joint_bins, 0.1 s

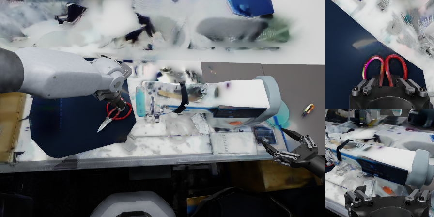R joints -132 49 110 123 52 -35 -54, 303 -438 247, 75 32 -58, 40 -92 2, 90. L joints 128 79 -64 -88 -135 38 -9, 497 54 21, 7 -7 -99, -68 -74 0, 28. Camera 152 3 829, 39 -15 -91, -7 -99 14

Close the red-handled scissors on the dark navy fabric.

128 128 128 128 128 128 128 255 128 128 128 128 128 128 128 0
